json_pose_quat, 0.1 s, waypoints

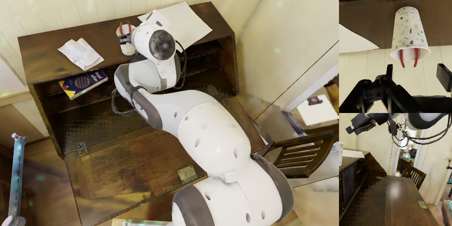R 699 272 413, 73 30 -62, -37 93 0, 66. Camera 58 185 1017, 47 -9 -88, 5 -99 13
{"arm": {"position": [0.699, 0.272, 0.413], "rotation": [0.427, -0.171, 0.884, 0.084], "gripper": 0.066}}

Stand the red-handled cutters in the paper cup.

{"arm": {"position": [0.700, 0.273, 0.415], "rotation": [0.427, -0.172, 0.884, 0.085], "gripper": 0.065}}
